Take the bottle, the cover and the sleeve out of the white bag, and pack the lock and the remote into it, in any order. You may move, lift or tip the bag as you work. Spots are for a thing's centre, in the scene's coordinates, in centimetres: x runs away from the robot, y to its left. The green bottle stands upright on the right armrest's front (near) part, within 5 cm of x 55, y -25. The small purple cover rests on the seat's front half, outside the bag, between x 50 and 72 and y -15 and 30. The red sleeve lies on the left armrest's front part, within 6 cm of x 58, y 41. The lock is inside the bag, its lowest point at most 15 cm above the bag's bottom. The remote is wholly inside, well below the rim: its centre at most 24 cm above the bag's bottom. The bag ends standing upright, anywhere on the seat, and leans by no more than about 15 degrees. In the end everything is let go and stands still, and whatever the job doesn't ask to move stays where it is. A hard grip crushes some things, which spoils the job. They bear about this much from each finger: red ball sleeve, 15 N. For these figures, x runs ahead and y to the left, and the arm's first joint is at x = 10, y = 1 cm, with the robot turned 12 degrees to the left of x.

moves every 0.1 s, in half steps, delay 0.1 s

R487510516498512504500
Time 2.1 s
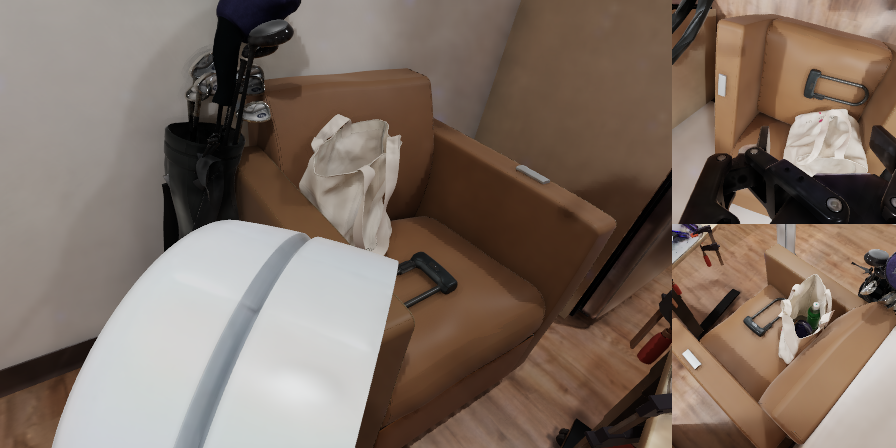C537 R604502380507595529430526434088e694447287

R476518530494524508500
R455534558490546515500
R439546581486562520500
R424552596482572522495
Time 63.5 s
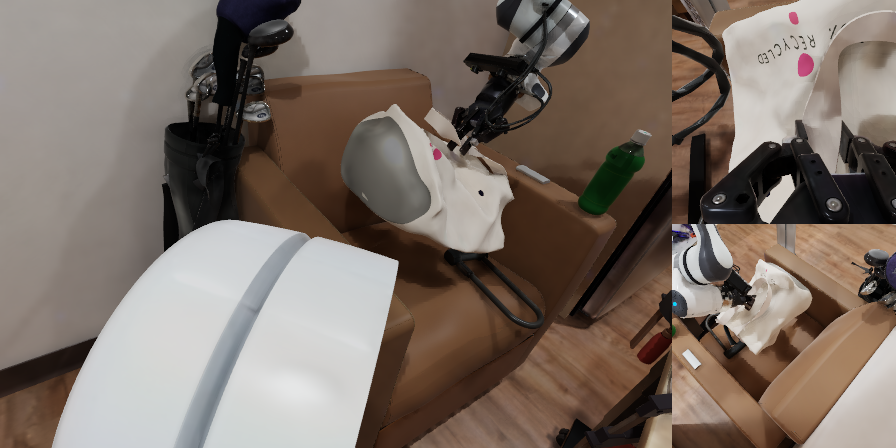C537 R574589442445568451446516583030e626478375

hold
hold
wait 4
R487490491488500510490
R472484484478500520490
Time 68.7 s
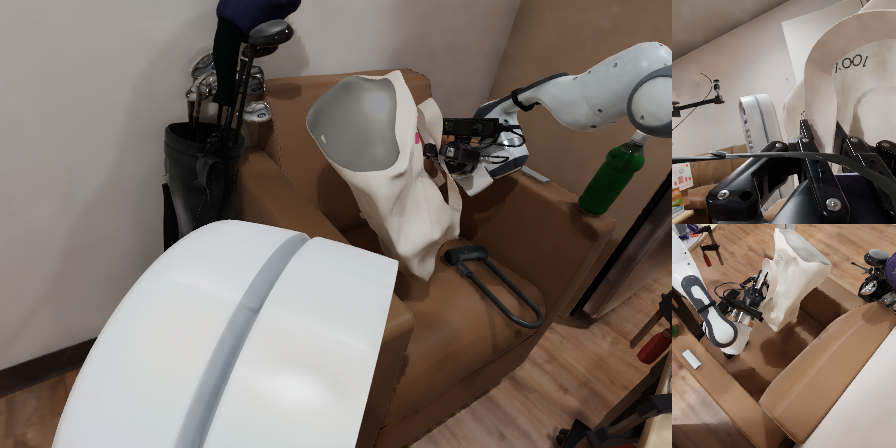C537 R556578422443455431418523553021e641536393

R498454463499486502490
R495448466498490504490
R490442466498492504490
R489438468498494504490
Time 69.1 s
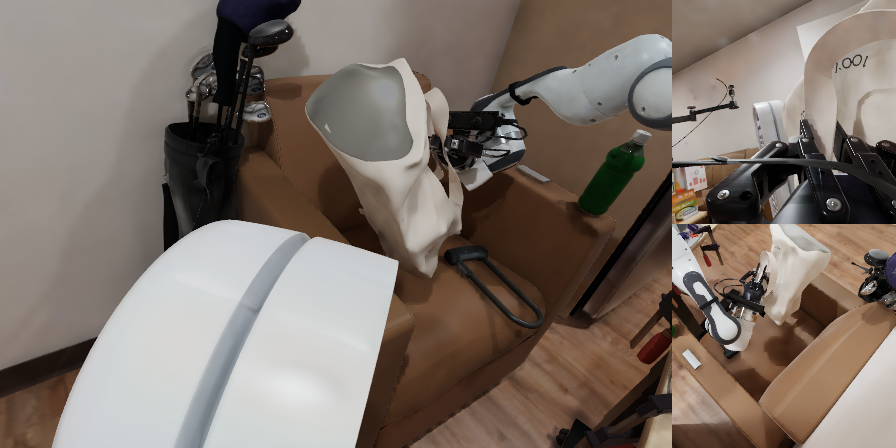C537 R556571420448452429415520548021e639533393

R488436467500494504490
R488436467500496504490
R488436467499496506490
R490438466499496506490
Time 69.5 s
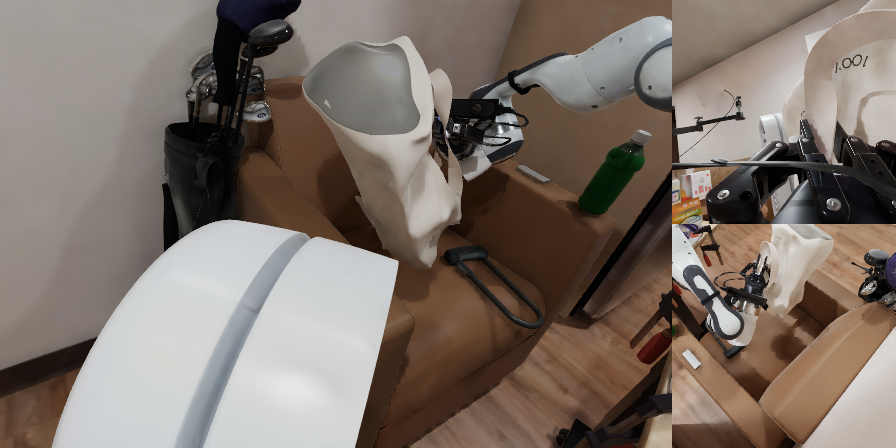C537 R554562418452448429413518546021e638527394

R493456470
R496476473
R498490477
R502498479
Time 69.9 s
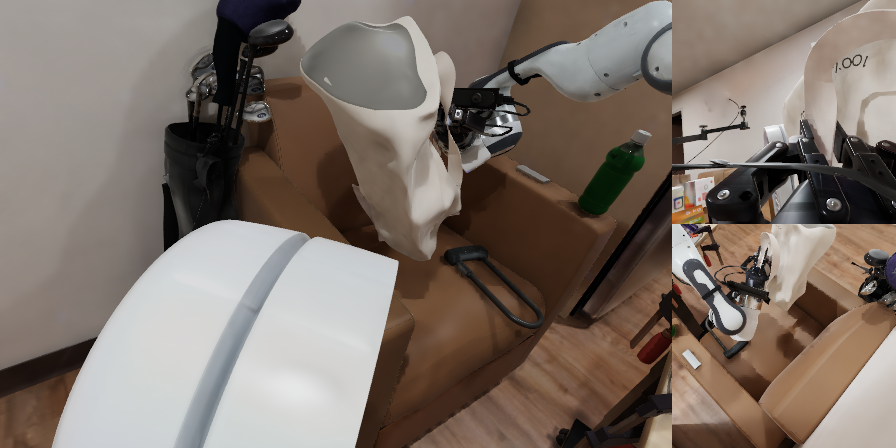C537 R553556416454446429412516544021e637522394

R500502482
R498504486
R497506492
R496508496
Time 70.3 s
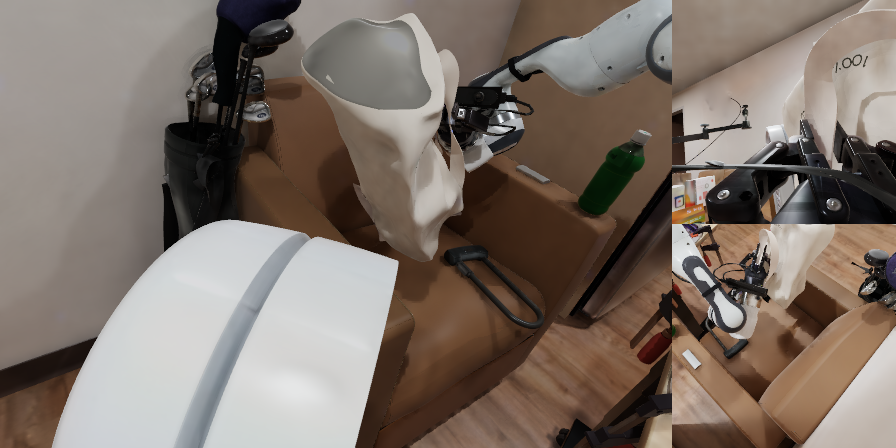C537 R554556414455447428412516544021e637519394

R496508500
R497508501
R499504502
hold
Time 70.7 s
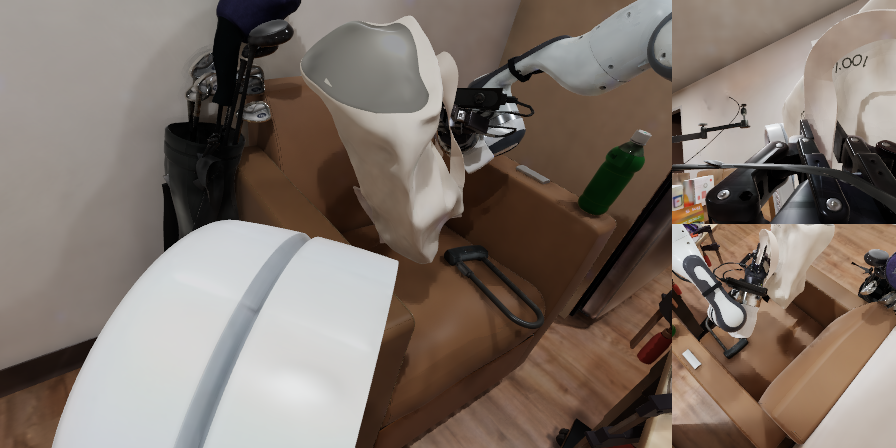C537 R553557414454447429412516545021e637518394

hold
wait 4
R499500506503504486490
R499498511504510471490
R502492514506514458490
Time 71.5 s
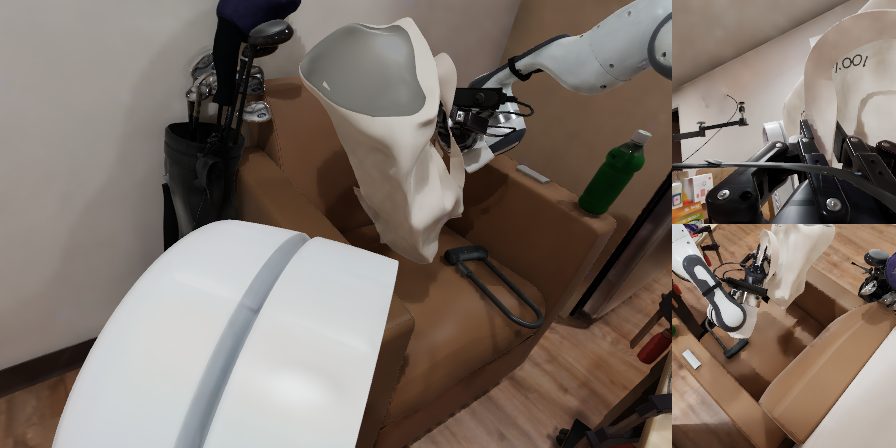C537 R553558415450451429414519547021e637514394

R504482513505516451490
R505476512503516445490
R504474506499516444490
R504478502499516444490
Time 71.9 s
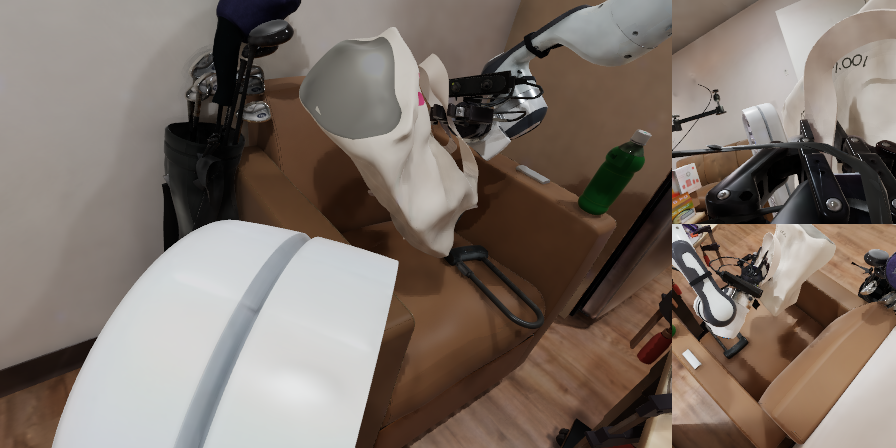C537 R553557419435468431425535556021e639499392

R504480497497516445490
R503484495492514445490
R503484495488510444490
R503486495481506445490
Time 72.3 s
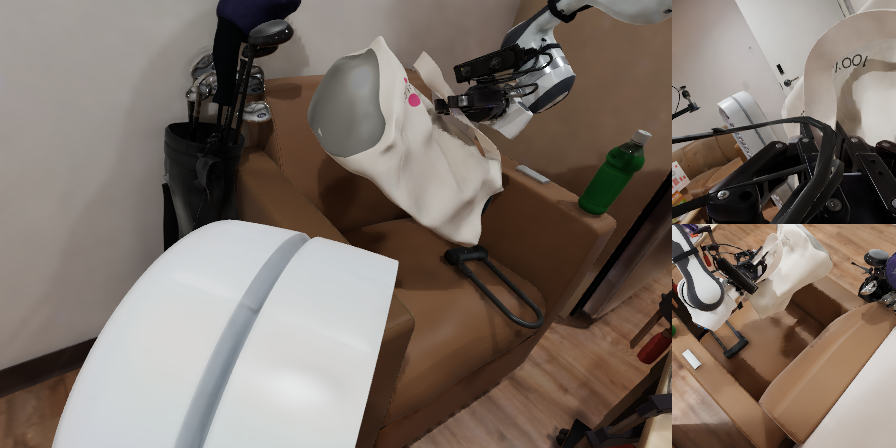C537 R553556421424488436440552561021e639483387

R504488497475500447490
R503490499470498449490
R502492501467498450490
R501496503465498449490
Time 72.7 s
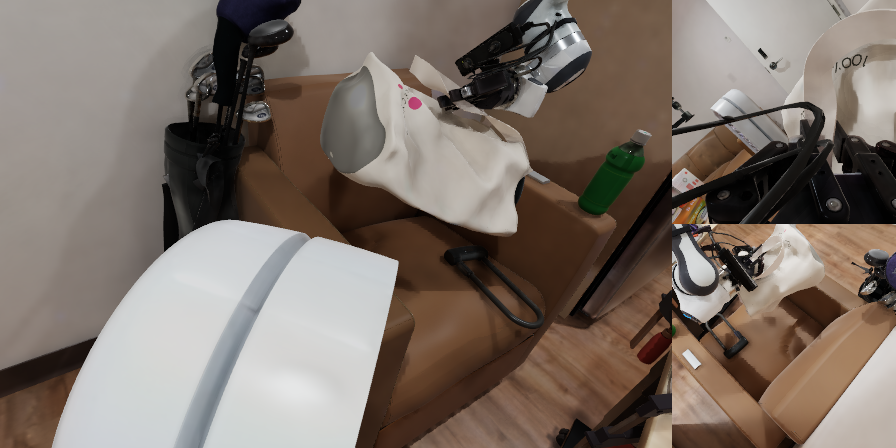C537 R554554421423501437455570555021e639475382

R500496504466496447490
R500496504466496447490
R498494508468496448481
R496494512468496448483
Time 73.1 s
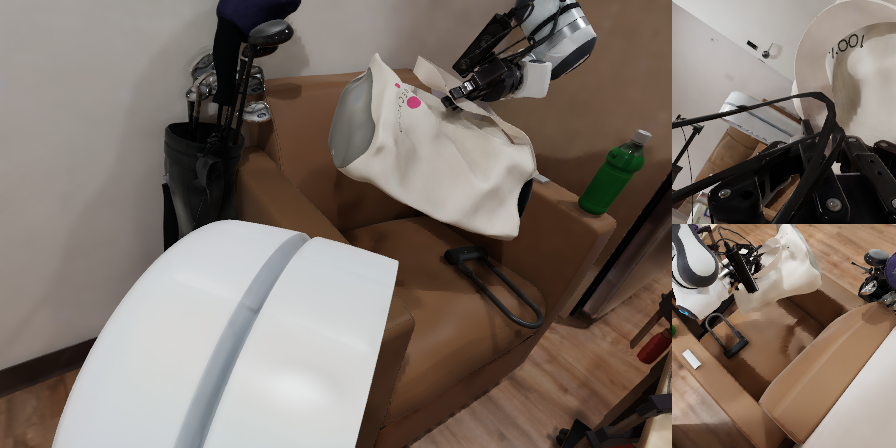C537 R556554422425510434473586544016e639473380

R498494513468496448484
R498496513460502455484
R498496513456508462485
R498498513451512468490
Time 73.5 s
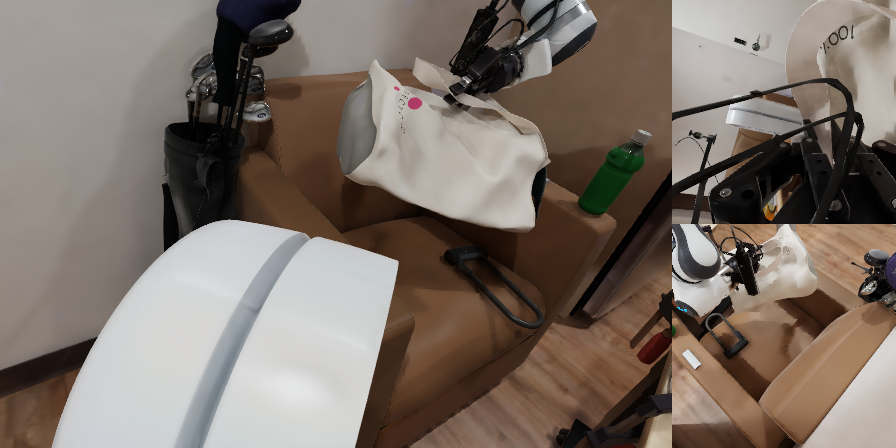C537 R556553423428516433493595530016e638472379

R499498511447516471490
R499496511446518475490
R499496511443522476490
R501494512442522477490
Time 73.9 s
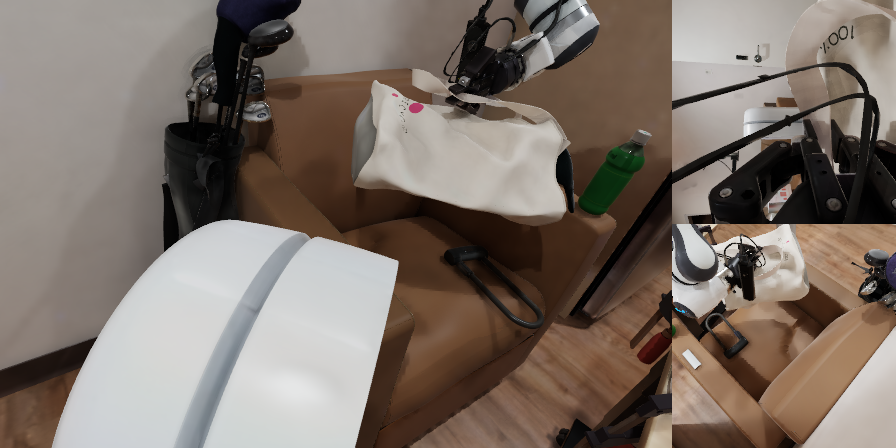C537 R557553423425513435509599510016e639472380

R501492512442522477490
R499490511456516485490
R495488509471512492490
R494484508479508496490
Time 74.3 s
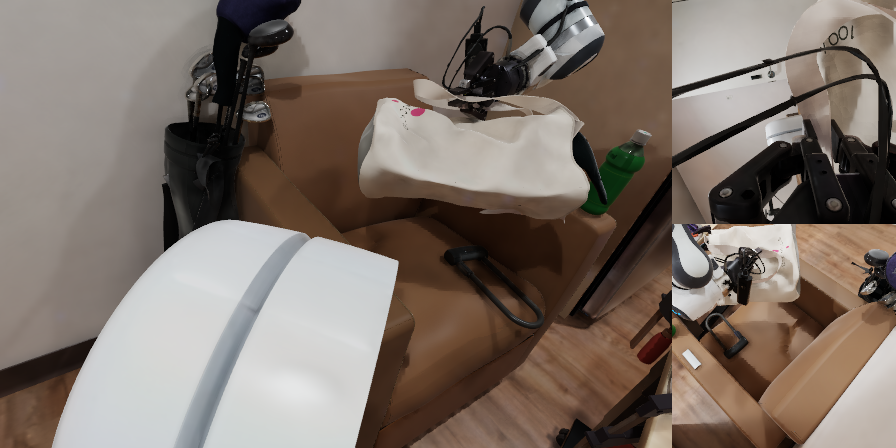C537 R558555424421509439518598491016e639472380

R492484507485506499490
R492484507487504500490
R492484507487504500490
R493486505488504501490
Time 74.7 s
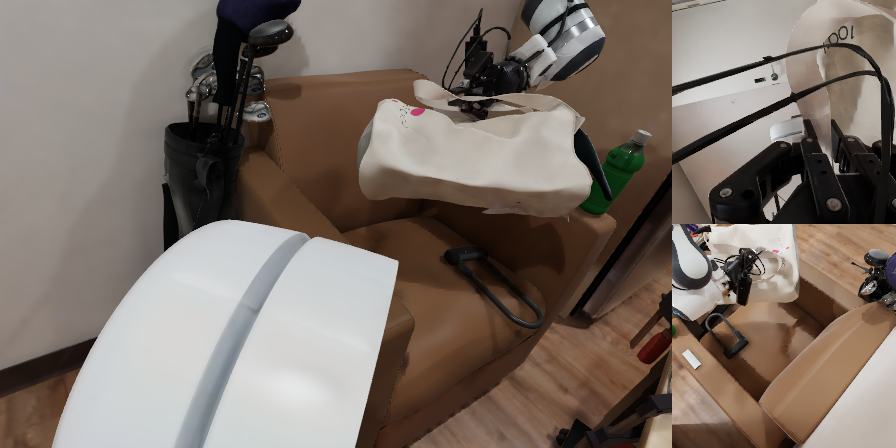C537 R558554425421508440519597488016e640472380

R496488503493502501490
R498492499
R501496498
R501498498
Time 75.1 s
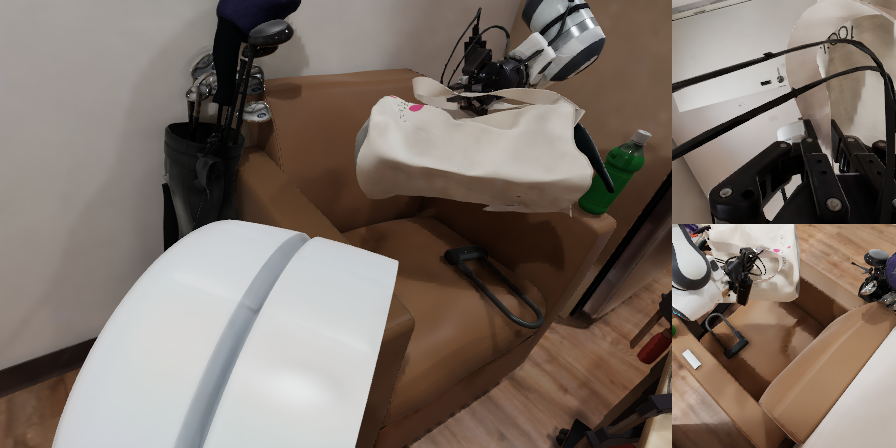C537 R557553425420506440519597484016e640472380

R500498500
hold
hold
hold
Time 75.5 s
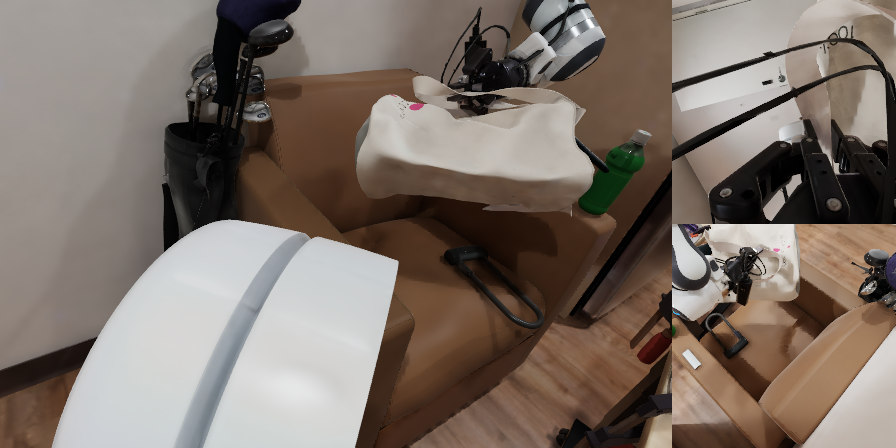C537 R557552425420506440519597484016e640472380

hold
hold
hold
hold
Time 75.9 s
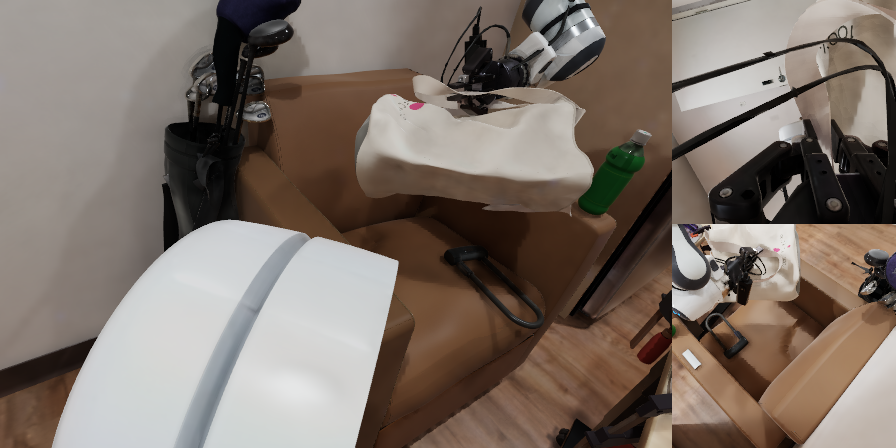C537 R557552425420506440519597484016e640472380

hold
hold
R504514497504500506490
R507526495507500513490
R514546489514500525490
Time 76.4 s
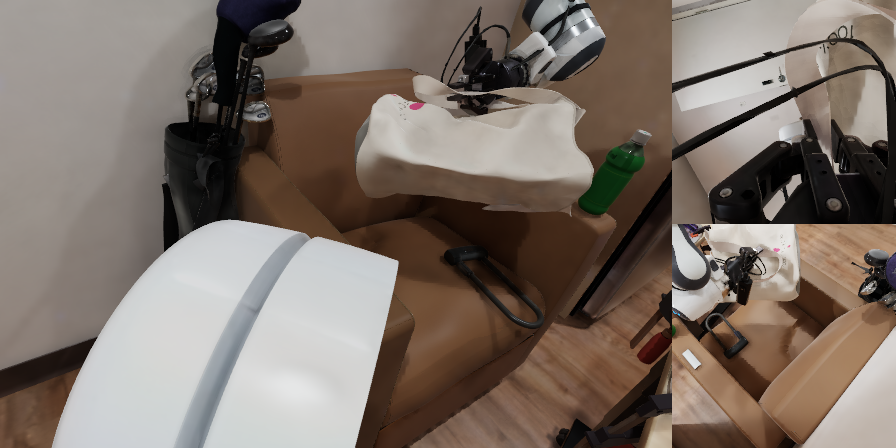C537 R557552425420505440518597485016e640473381

R520566488519500534490
R522580487522498540490
R521586486523498543490
R515582488522500545490
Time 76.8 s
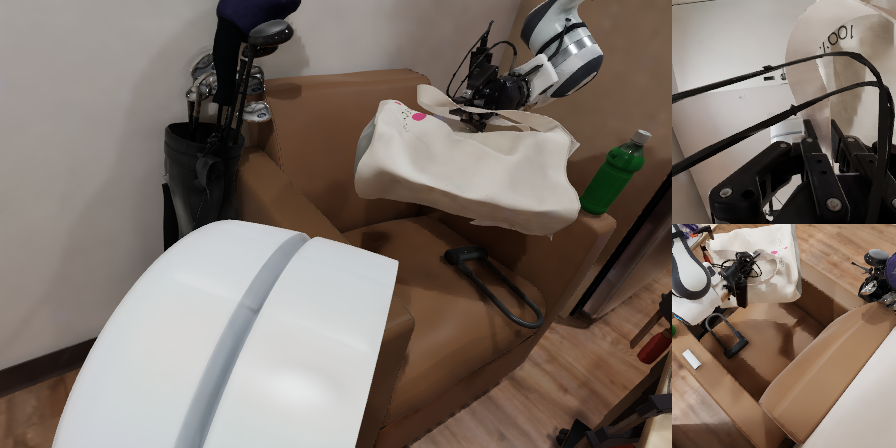C537 R561561422420499440503600494016e641477384

R509576491522502545490
R501570494521502547490
R498568495523502548490
R496568494522502549490
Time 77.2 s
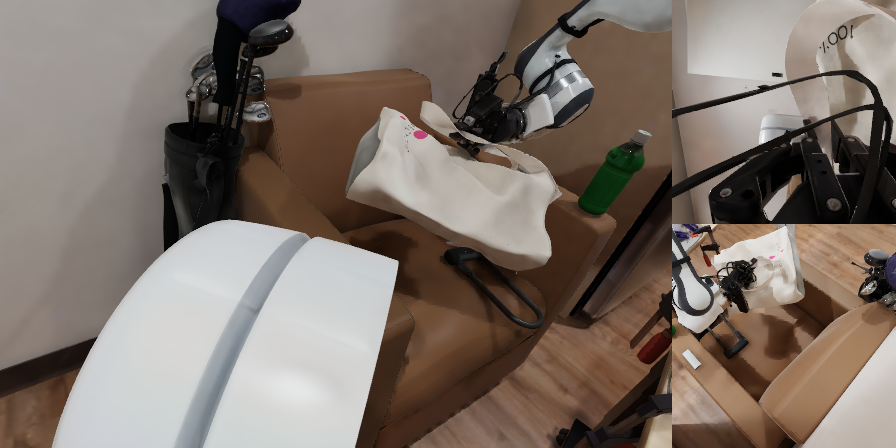C537 R562570419420489441483598504016e642487389

R496568494522502549490
R498566495520504548490
R498566495520504548490
R499562497518504549490
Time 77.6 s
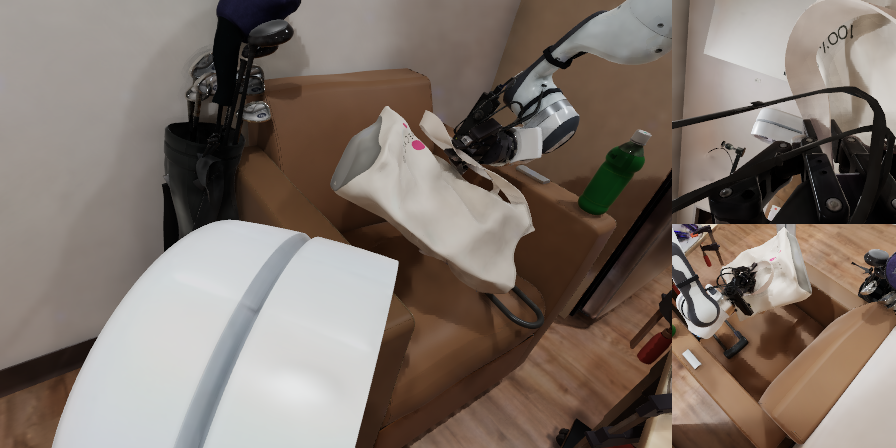C537 R562578417423478441463592514016e642499393

R501558498516504548490
R502548501512502538490
R504544502511502537490
R504540500511502535490
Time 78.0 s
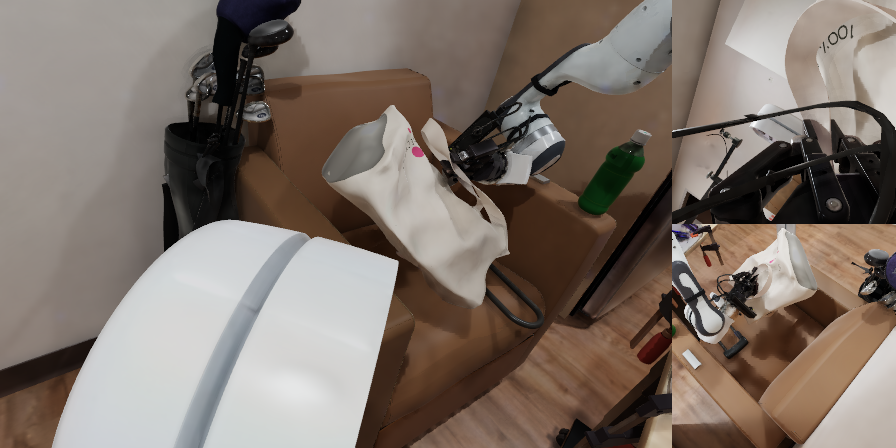C537 R562583416426467441448583519016e643511396

R503538499511502535490
R504534497509500527490
R504534496510500525490
R505536494509500527490
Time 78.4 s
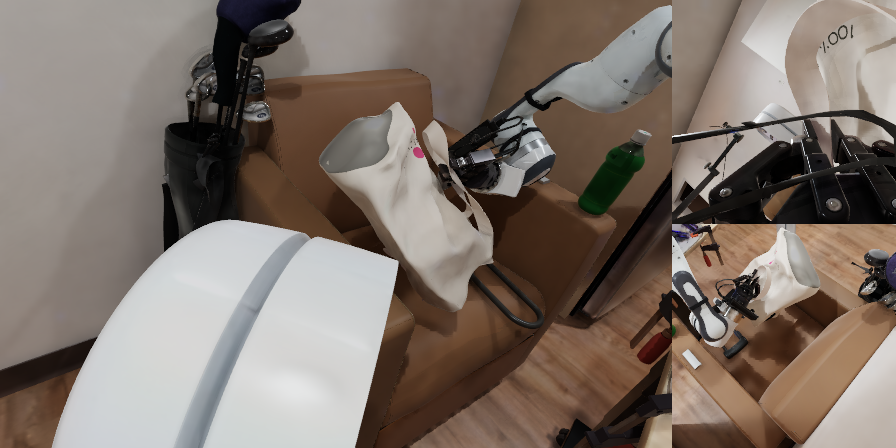C537 R562585417430461440438575523016e644520397

R506538492511502528490
R506540492509502527490
R507538490508500520490
R507534490506500514490
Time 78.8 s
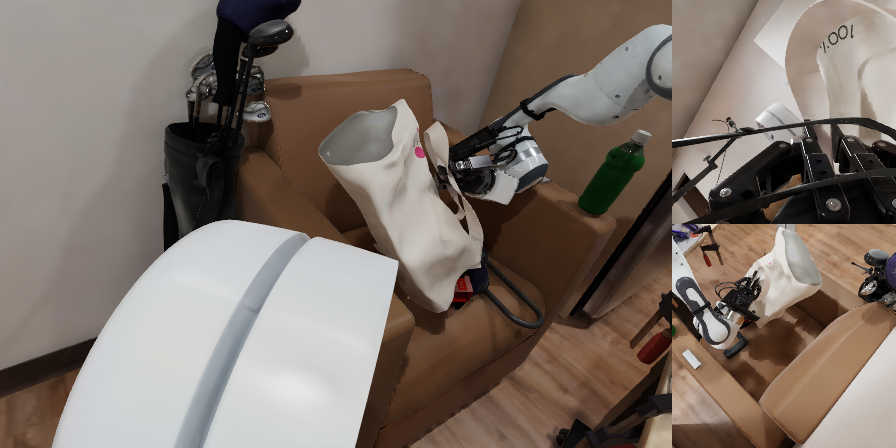C537 R562587417433456440431568526016e644526396

R507528490504500509490
R505524489505498507490
R505522489504498506490
R505522489504498506490
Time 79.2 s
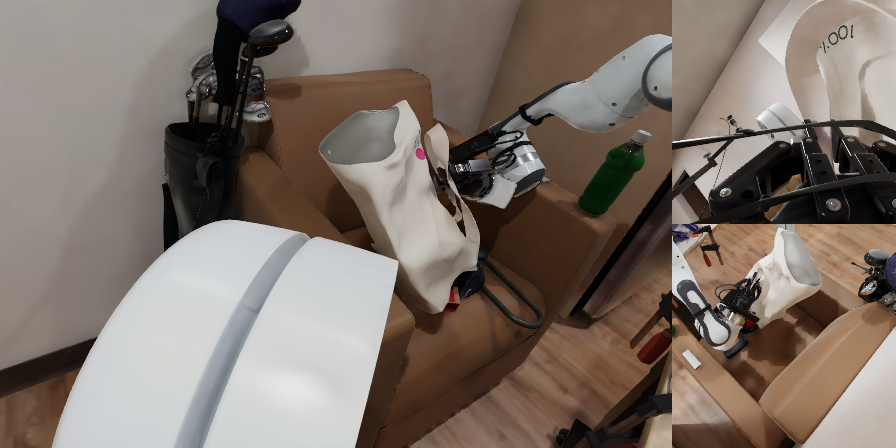C537 R562588417434455440430566526016e645530396

R505522487
R504520488
R503512490
R500504496
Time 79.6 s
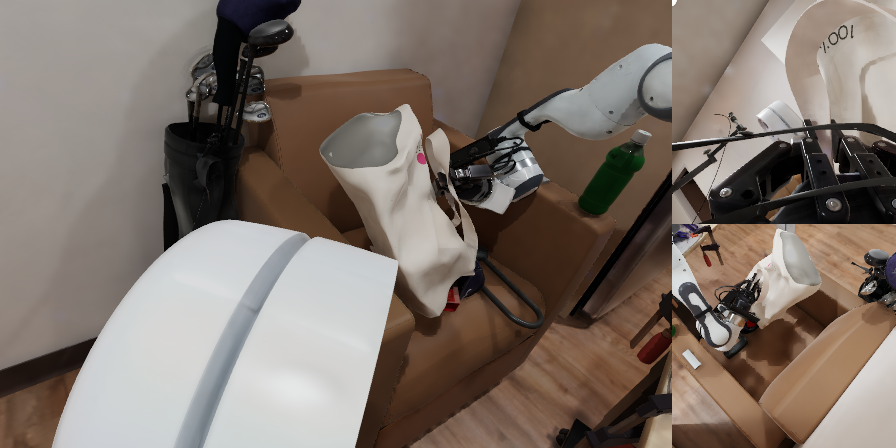C537 R563591416435453440428565526016e645533395

hold
R498494499
R498496499
hold
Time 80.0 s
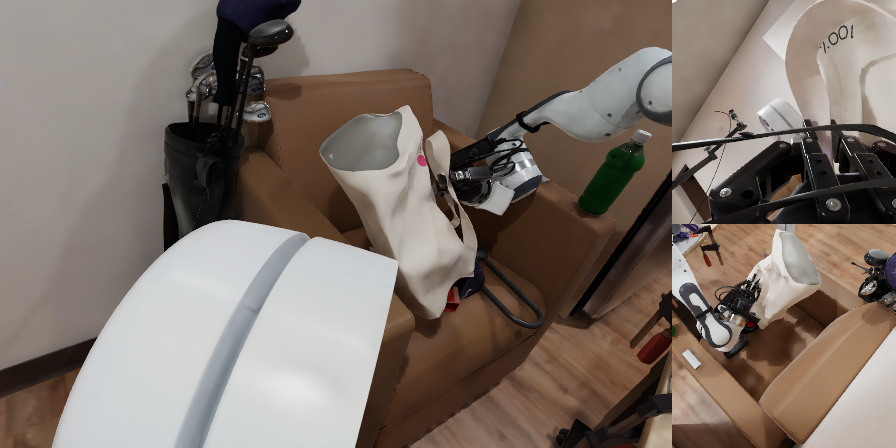C537 R563591416436453439428564527016e645533395

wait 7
R488474501500502496490
R478452504
R468432506501502494490
R458422508502502492490
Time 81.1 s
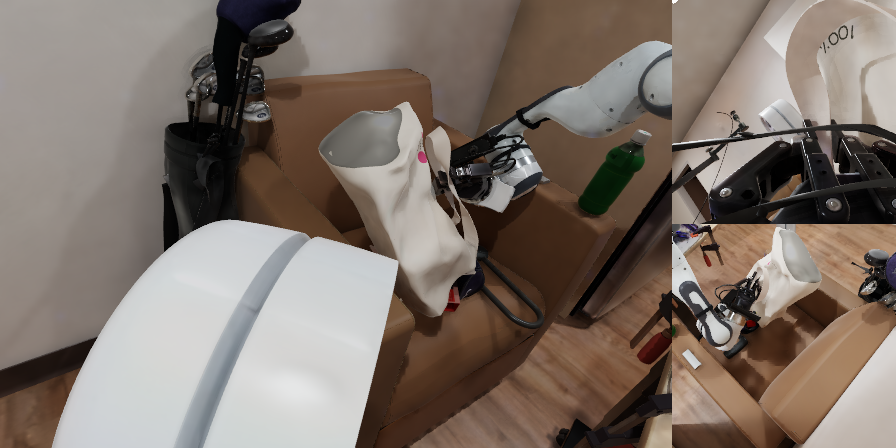C537 R561586416437454438428564526016e644528396

R452416502503502486490
R449414499503502481490
R446404486506498465490
R443394476510494449490
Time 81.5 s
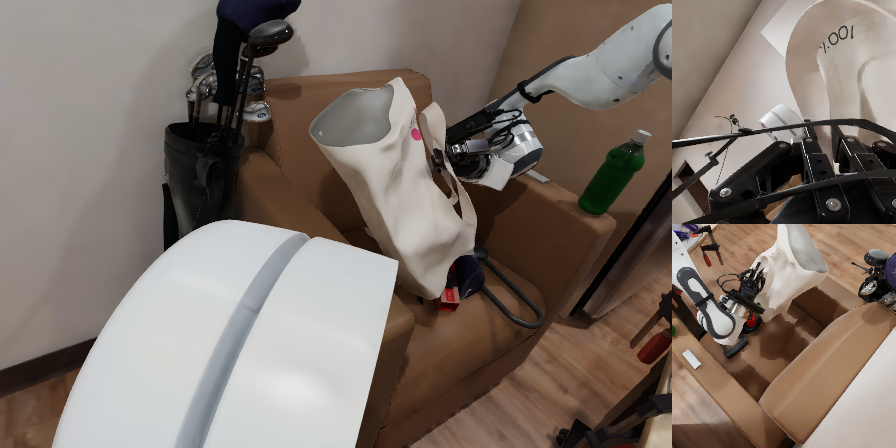C537 R555574416435459435431567527016e641513395

R441398457516490438490
R441406439523486433490
R445432427530482437490
R449456423533480440490
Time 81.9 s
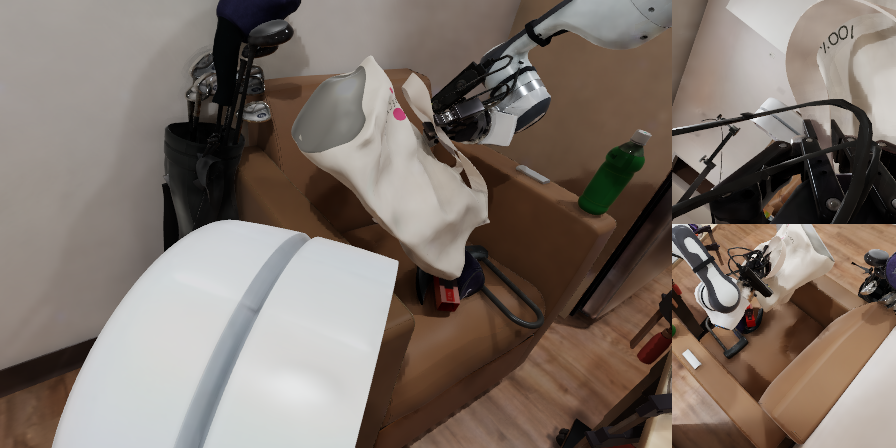C537 R545559409434485427449581529016e637490388

R449482418535478444490
R449498420536476447490
R445508423538476447490
R443510426538476447490
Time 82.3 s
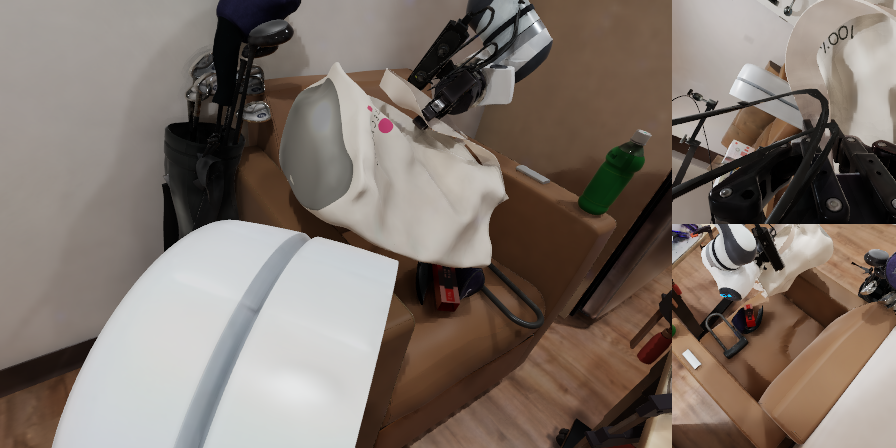C537 R537556395446516417466586539016e630474376

R441514434538476452490
R440518441537478454490
R436528450532482463490
R430538458530488468490
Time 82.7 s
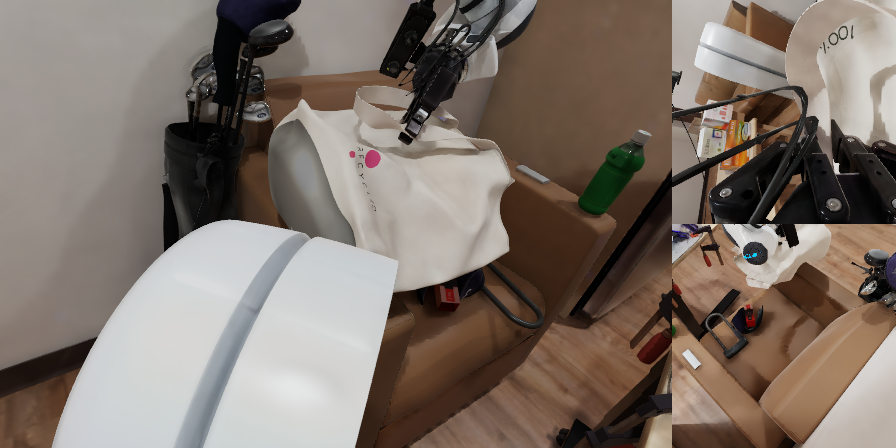C537 R530558381466542416479584550016e624468366

R428552466527490473490
R427564472529490474490
R438560489521494481490
R447556502513498488490
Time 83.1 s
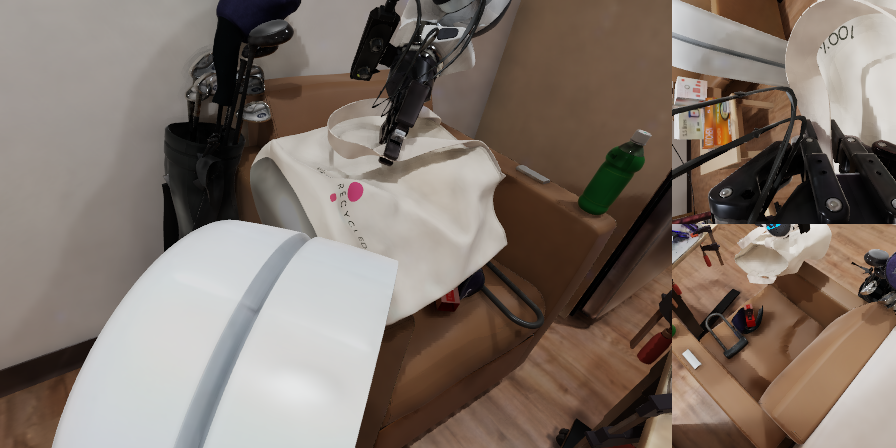C537 R522565372479557420484578560016e618469360

R461552516505502494490
R471550526503504495490
R477546528502506496490
R476544526
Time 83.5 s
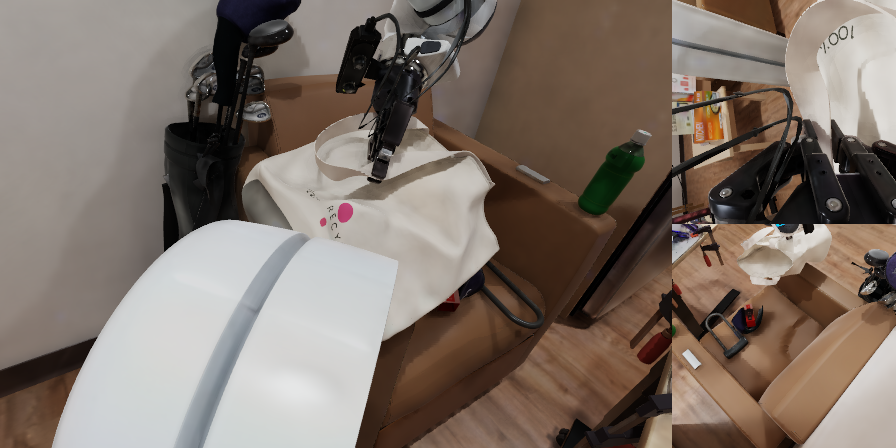C537 R521571371481559421486578561016e615472360

R474532520
R474526520
R475524519
R475524519
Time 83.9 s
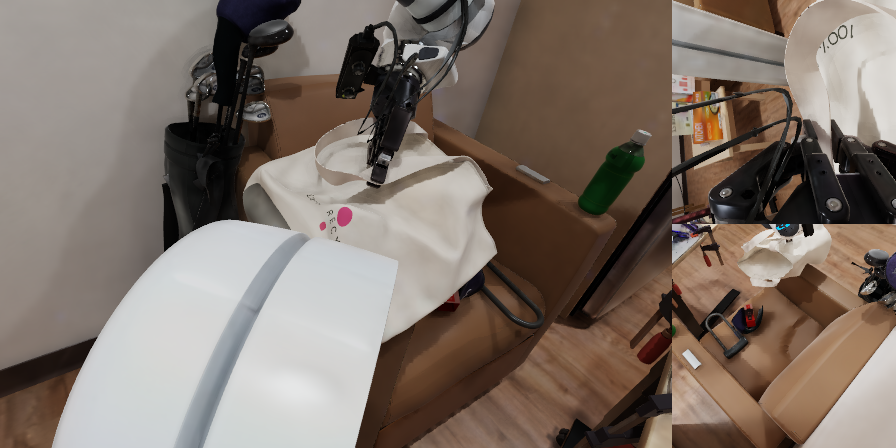C537 R521572372481559421486578561016e614473360

R475524519
R475524519
R478524518
R481522515
R487518512
